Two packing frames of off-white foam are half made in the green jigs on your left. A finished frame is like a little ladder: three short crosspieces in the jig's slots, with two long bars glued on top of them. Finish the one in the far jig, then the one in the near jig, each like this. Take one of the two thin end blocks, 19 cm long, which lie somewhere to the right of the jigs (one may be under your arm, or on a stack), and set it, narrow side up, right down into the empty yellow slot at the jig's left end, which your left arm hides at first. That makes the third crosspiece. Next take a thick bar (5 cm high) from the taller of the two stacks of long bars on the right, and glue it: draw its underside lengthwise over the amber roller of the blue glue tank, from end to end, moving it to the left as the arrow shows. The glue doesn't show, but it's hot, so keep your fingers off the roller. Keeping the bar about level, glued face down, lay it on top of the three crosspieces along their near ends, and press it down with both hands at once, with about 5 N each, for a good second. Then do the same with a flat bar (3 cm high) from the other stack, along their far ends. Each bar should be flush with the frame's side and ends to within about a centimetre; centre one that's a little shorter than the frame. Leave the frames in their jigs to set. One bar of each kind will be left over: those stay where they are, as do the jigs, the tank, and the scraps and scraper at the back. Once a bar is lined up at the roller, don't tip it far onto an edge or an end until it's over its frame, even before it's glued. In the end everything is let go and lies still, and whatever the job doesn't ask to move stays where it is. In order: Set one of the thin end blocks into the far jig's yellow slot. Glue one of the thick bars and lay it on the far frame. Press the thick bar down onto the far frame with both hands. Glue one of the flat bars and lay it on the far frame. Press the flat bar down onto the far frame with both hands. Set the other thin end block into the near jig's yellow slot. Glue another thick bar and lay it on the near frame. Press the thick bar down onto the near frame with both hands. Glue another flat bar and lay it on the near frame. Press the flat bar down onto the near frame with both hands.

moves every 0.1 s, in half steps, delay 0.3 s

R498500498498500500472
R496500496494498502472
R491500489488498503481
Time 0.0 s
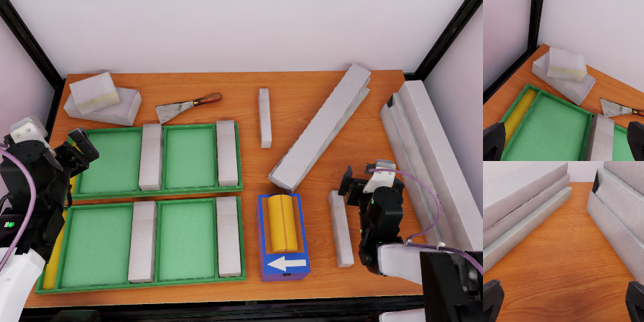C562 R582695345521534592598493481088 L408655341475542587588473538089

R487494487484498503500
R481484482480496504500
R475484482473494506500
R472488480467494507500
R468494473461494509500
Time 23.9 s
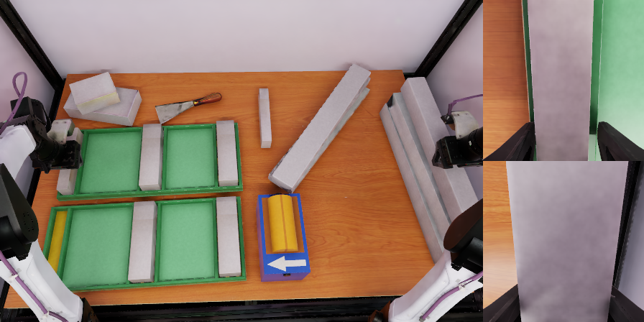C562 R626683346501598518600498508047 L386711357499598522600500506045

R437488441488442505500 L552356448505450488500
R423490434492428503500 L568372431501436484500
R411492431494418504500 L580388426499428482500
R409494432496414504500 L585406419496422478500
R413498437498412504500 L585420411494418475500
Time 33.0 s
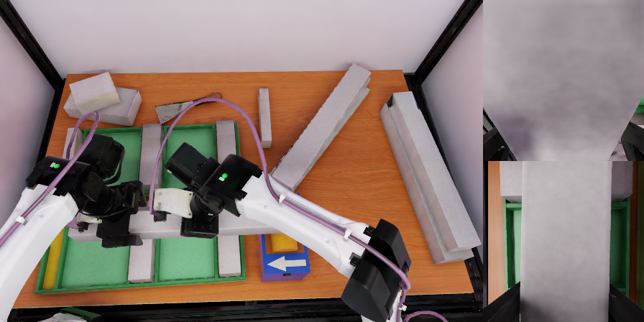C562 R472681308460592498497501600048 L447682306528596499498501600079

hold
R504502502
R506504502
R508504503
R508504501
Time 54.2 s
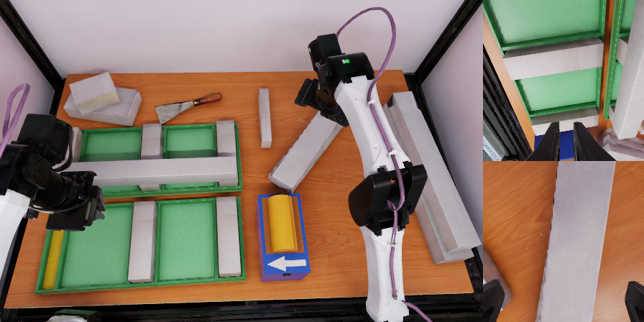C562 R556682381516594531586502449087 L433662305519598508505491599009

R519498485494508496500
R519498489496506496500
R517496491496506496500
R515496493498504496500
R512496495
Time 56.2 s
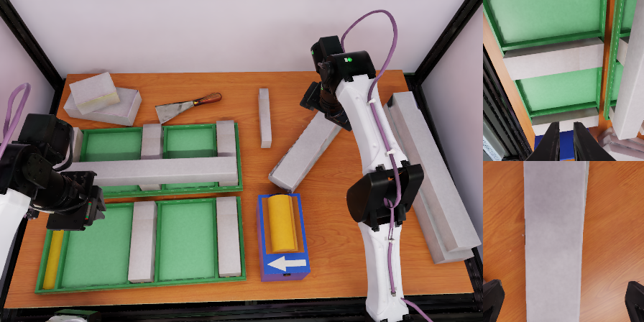C562 R559684378520595524582497442087 L433662305519598507505492599009

R500516522
R502536528
R504552530
R506556525
R509562519
R507564515
R505570510494498500500
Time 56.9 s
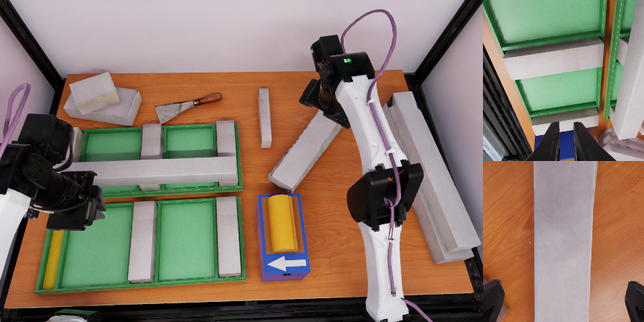C562 R559685381519594528581501442087 L433662305519598507505492599009

R505556510
R503542512
R503534510
R503532508
R504536504
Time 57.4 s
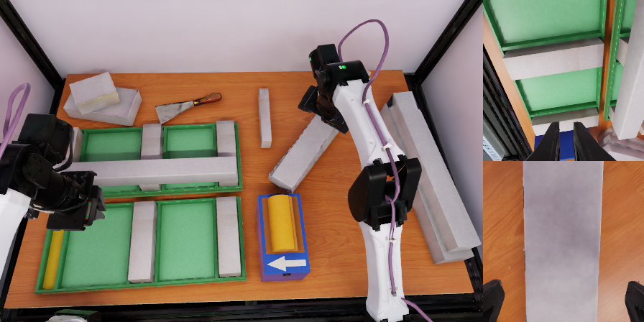C562 R560693383520594526581500441087 L433662305519598507505492599009

R504530506
R504524504
R504518502
R504514500
R504514498
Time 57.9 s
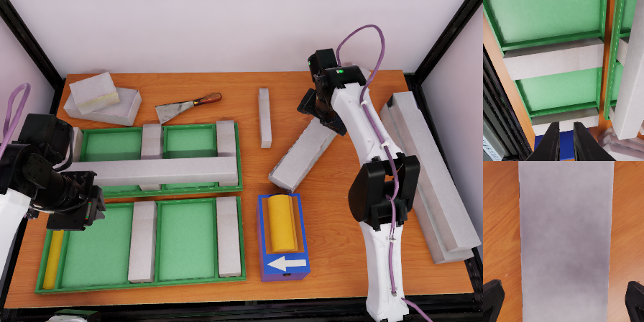C562 R560697384520594527581500441087 L433662305519598507505492599009

R504512498
R504512498
R502510498
R500506500
R498506500
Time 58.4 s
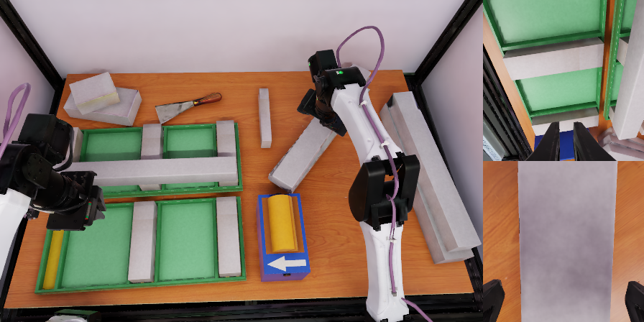C562 R560698384520594527581500441087 L433662305519598507505492599009

R496506498
R498506498
R498506500
hold
hold
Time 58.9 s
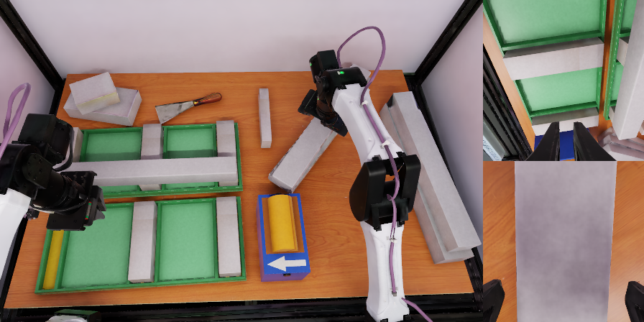C562 R561699384519594527582500442087 L433662305519598507505492599009

hold
R500502500500502500467
R500502500500502500467
R500502500500502500477
R500502500500500500494
R500502500500500500495
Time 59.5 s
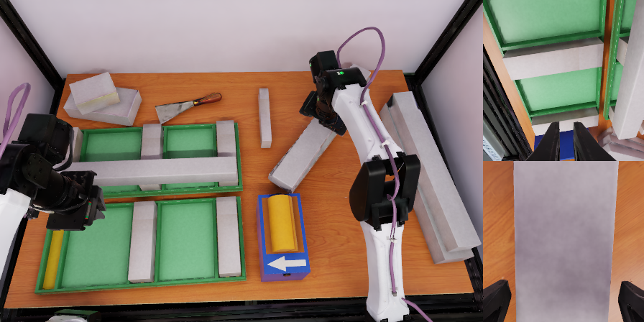C562 R560699384519594527582500442069 L433662305519598507505491599009

R500502500500500500495
R504484506504500506505
R507466511507500511500
R514424521516498523500
R520386530525496534500
R523362518525484532500
R518350497524470524500
R507370468517454513500
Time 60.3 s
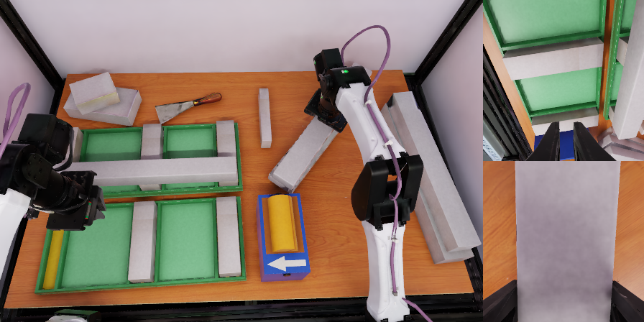C562 R562697386514595529581506442060 L433662305519598507505491599009

R498396448512444505500
R498432426508432497500
R503460418507424493500
R507472418509418491500
R508466426515414491500
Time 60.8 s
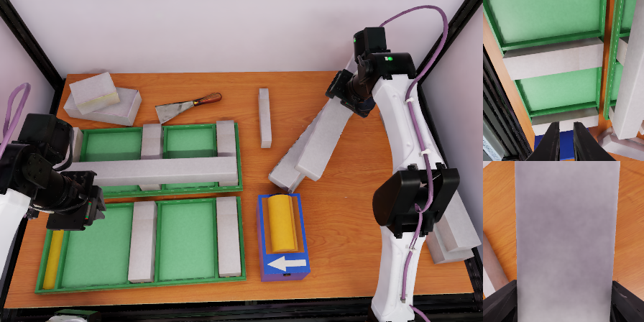C562 R567678384497592539588521456060 L433662305519598507505491599009

R506468428519412493500
R504470426519410493500
R502474422517410493500
R502478420517410491500
R499486412513408493500
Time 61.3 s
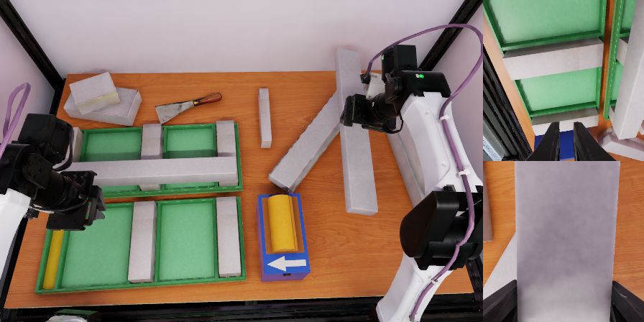C562 R571675366485593534599517497060 L433662305519598507505491599009

R500492402509408493500
R500492398507408493500
R499496394506408495500
R497496389504408494500
R497496387504410496500
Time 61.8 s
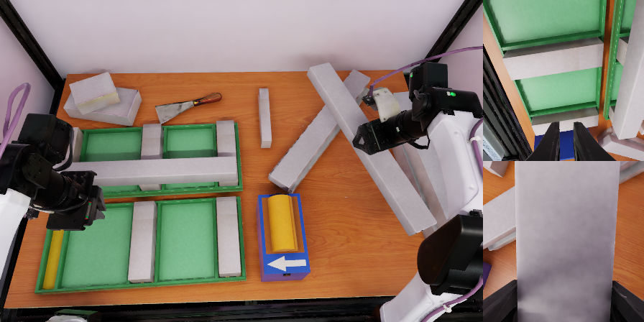C562 R575673353475592530589510544060 L433662305519598507505491599009

R497496385504410496500
R497498383502410496500
R497500383502410496500
R497502383500410496500
R499506388500414496500
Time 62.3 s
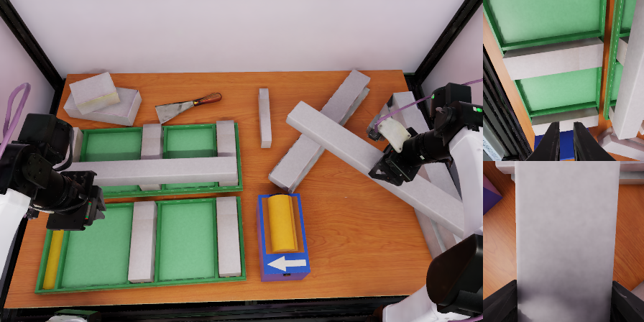C562 R579673337470593519559503581060 L433662305519598507505491599009

R501510388498418496500
R499518408496432498500
R498524424496446500500
R494520447494464502500
R491514463494478504500
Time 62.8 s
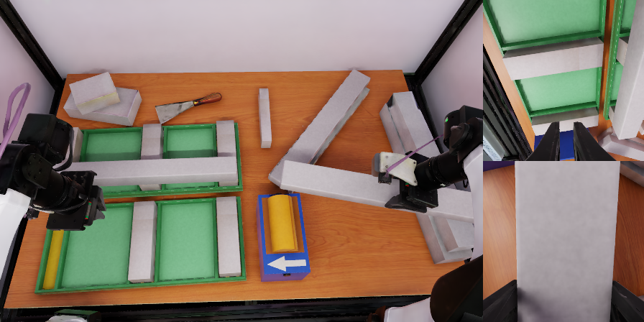C562 R581674321469595508516497599060 L433662305519598507505491599009

R492502475496488504500
R490500477494494504500
R490500477494496505500
R490500477494496505500
R490500479494498505500
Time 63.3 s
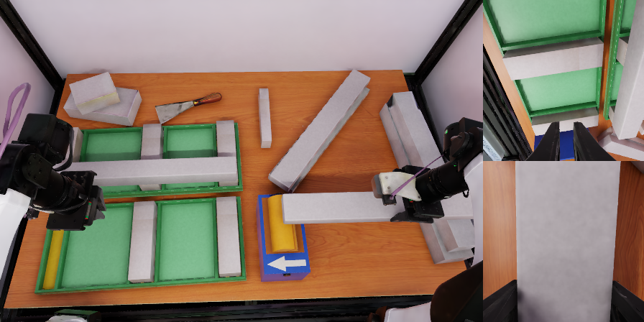C562 R581676316470595503498496600060 L433662305519598507505491599009

R491498483494498505500
R493498489
R494498496
hold
hold
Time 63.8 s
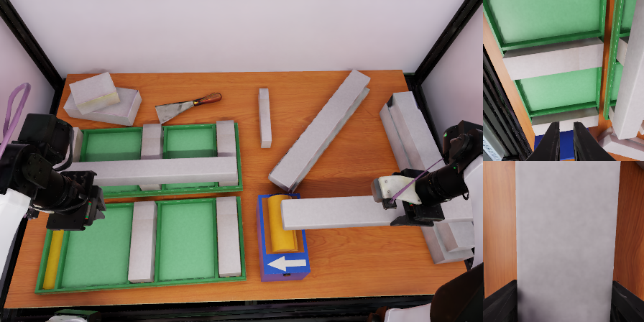C562 R581677313469595500496498600060 L433662305519598507505491599009

hold
R500500504
hold
hold
hold
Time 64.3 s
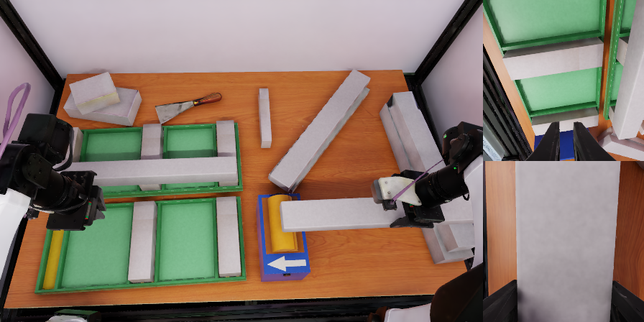C562 R580676313468595499496500600060 L433662305519598507505491599009

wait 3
R506512502 L500500500500500500540
R512524503498500498500 L500500500500500500540
R516536503 L500500500500500500540
R518546503498500496500 L500500500500500500540
R516542505 L500500500500500500536
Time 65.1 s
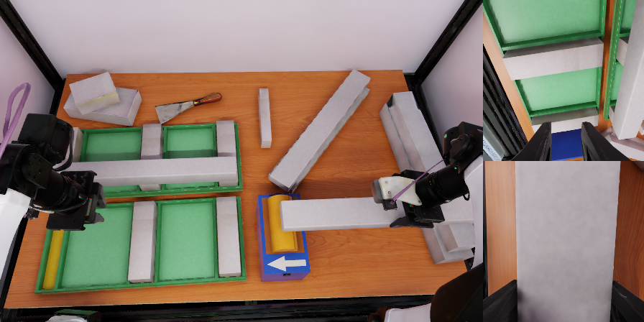C562 R580676313467594499496499600060 L433662305519598507505491599034

R513532507 L500500500500500500519
R509522507
R504518504498498496500
R480518500496498494500
R458518499497498492500
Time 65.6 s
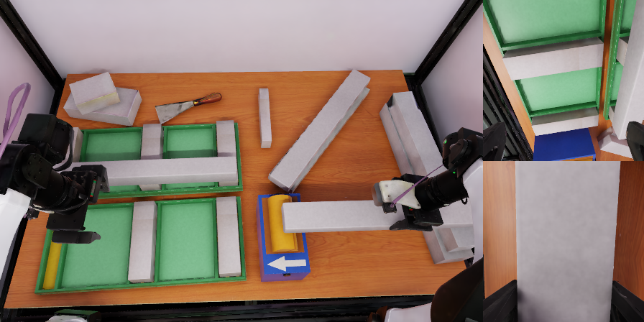C562 R582680313467594499497499600060 L433662305519598507505491599088

R436516499497498490500
R426510498501500486500
R426504500503504484500
R430506498501508484500
R432508501501510484500
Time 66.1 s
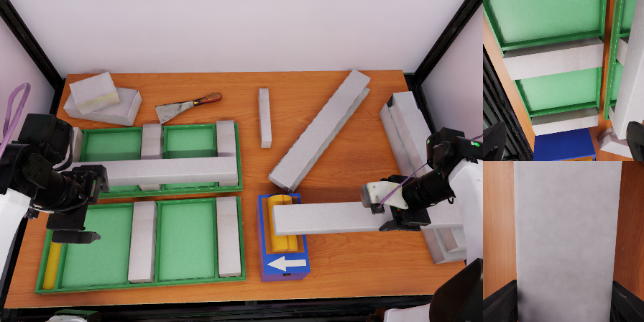C562 R575682312467594497494501600060 L433662305519598507505491599088

R434512501501510482500
R434512503501510482500
R436514503501510482500
R438516503502512480500
R440516503502512480500
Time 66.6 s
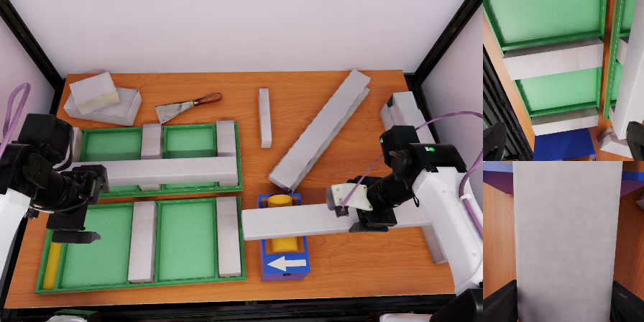C562 R558681311470595497491500600060 L433662305519598507505491599088

R440516503502512478500
R441516505502512476500
R441516505500512476500
R437518507500512478500
R435520509499512484500
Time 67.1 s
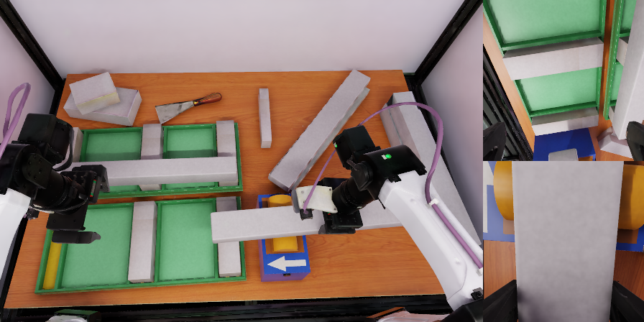C562 R541681310472596498491500600060 L433662305519598507505491599088

R433520509501512490500
R431518508500512498500
R425516508500512504500
R419514506499510510500
R411514507499508518500
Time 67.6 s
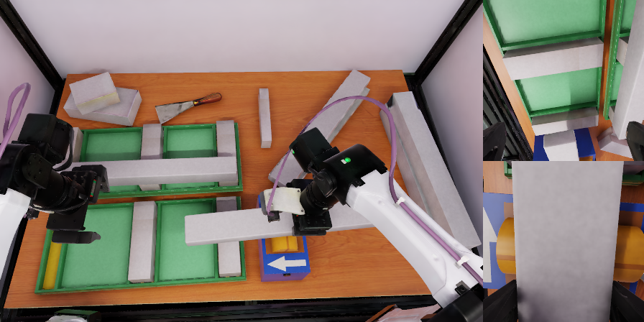C562 R528681309477597498491500600060 L433662305519598507505491599088

R405512506498508522500
R401512506496506526500
R395512506496506524500
R391514503496504524500
R387516503496504524500
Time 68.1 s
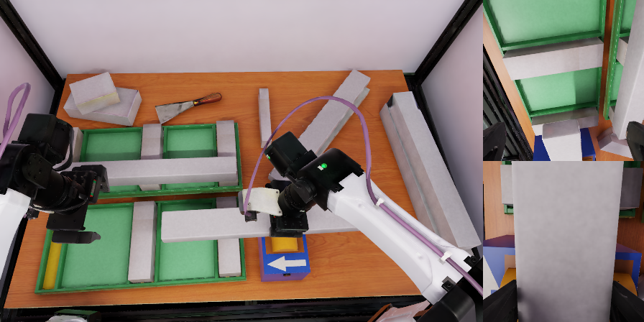C562 R515681309470596499494500600060 L433662305519598507505491599088

R385516503496502524500
R383512503496504524500
R383506503498504524500
R383500503498504524500 L504504500
R383498505498504524500 L510506501500498498500
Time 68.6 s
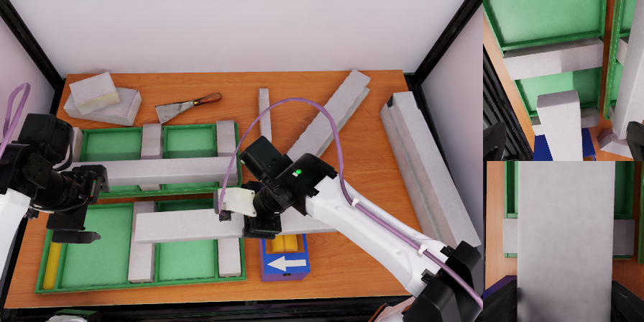C562 R501682309461592498495501600061 L433662305519598507505491599088

R383492505500504526500 L538522501499494492500
R381490504500504528500 L564538503495488488500
R381490504502502528500 L582560505495486484500
R379488504502502528500 L588570509496482480500
R399488504502502526500 L561576513499482482500
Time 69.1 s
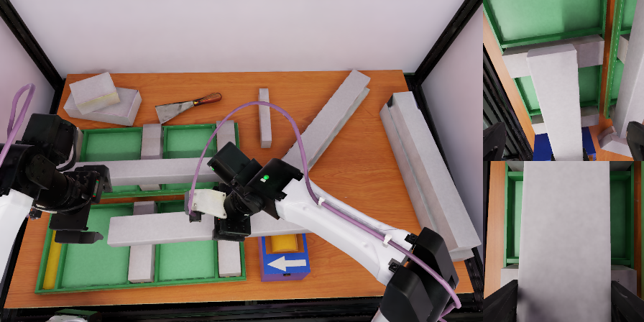C562 R485684308455589496495502600060 L435663305519598507506492600088

R417486505502502524500 L537574515503484486500
R441482507502502520500 L517568515507488491500
R453480508503502516500 L511560513509492491500
R457482507505502514500 L511536513509496493500
R461484507505500514500 L511518511509498493500
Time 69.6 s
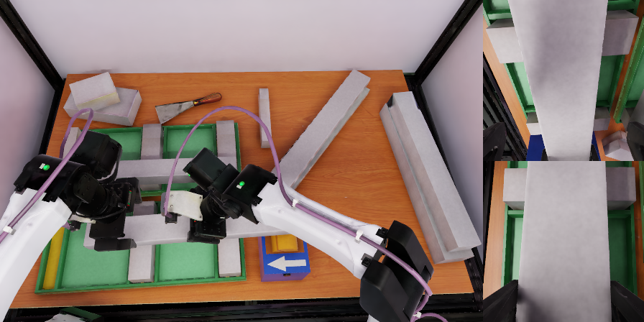C562 R473685307448585495496503600060 L446677304524597502499498600088

R461486505505500512500 L509506509507498493500
R463486505505500512500 L508506503504498494500
R465486505505500512500 L506506498
R473490506503500510500 L504506494
R483494507504500506500 L504504494
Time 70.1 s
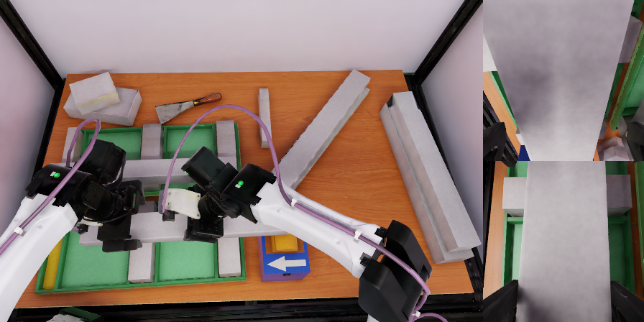C562 R471684308446584496496503600060 L447682306525597505497495600088

R492496505 L504502496
R496498502
hold
hold
hold
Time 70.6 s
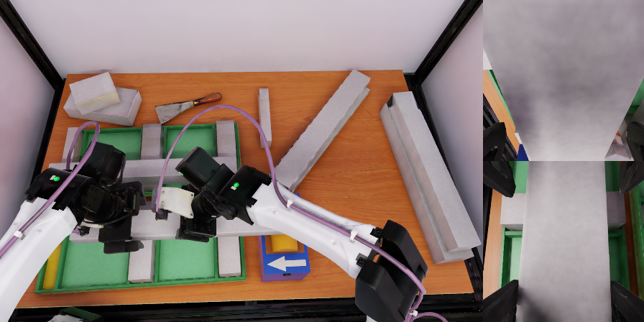C562 R467683308443582497497502600060 L447683306527596506496494600088

hold
hold
hold
L498500500500502500460
L498500500500502500460
L498500500500500500472
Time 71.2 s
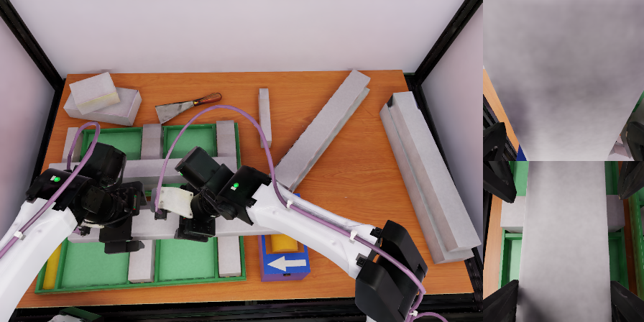C562 R467682308442582497497501600060 L447683306527596507496494600088

R504502502 L498500498498500500489
R504502502 L500500498498500500490
R504502502 L500500498498500500491
L500500498498500500491
hold
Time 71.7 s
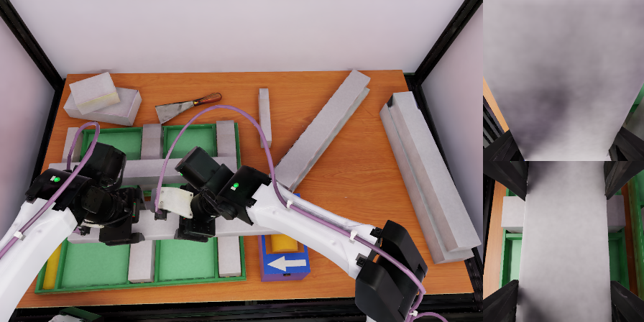C562 R467682308442581497497501600060 L447683306527596507496494600057

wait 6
R502500500500500500524
R502502500500500500524
R502500500500502500518
L498500504
L498500506
L498498506
R502490500 L500498504
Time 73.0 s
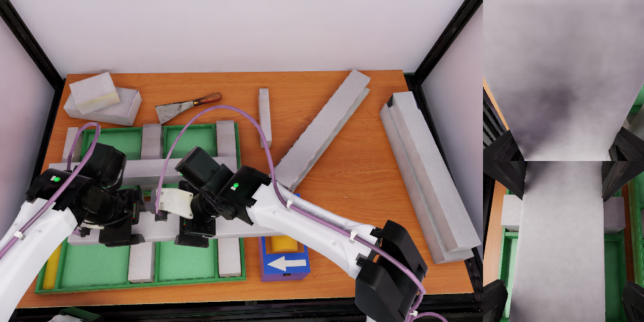C562 R467682308442581497494500600083 L448683305528596505496496600057

R502480498 L500498504
R502450498 L500498504
R502420498 L498498506
R505410512500506500500 L486498505
R512424521500508498500 L471496506
R529464542501514492500 L447494512
R539494565503520490500 L428490516
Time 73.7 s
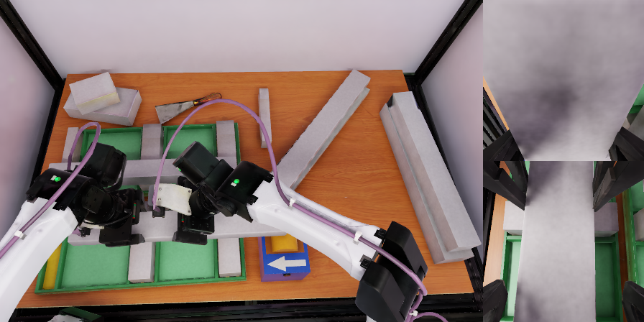C562 R466676309441581498495498600083 L448683305528596505496496600057

R543512590505526488500 L430492549504502502490
R540518600507528491500 L441494580506506500490
R536512601511526491500 L458500619508508501490
R532506601513526493500 L464502646510508501490
R530498605514526495500 L467500666514506501490
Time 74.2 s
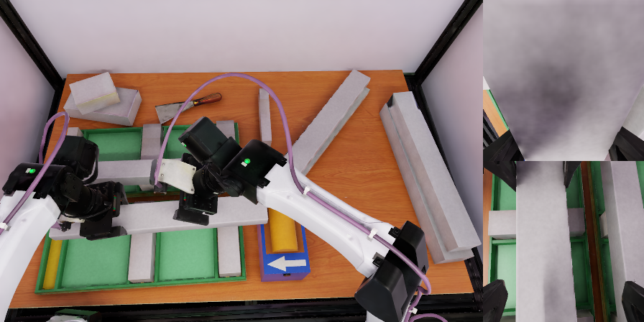C562 R469668319441581507504494600083 L437683310526596507493494600057

R530498605516526497500 L466498672516504501490
R530500607516524497500 L462498668516502501490
R527498609516526497500 L461498661516500501490
R525494612518526499500 L464498648514500501490
R525494612520526500500 L465500634510500503490
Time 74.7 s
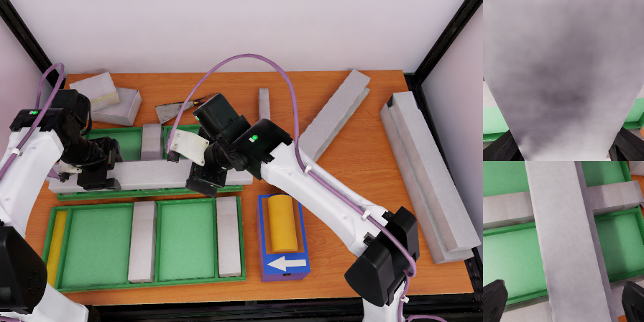C562 R475669336447582522519487597083 L429684339525596510496491600057

R527494611520526500500 L471500608
R527494613520526500500 L473502588502500502490
R527492615520526500500 L477510556
R529492613518528499500 L481518535492498501490
R531494611518528499500 L485532515488498499490
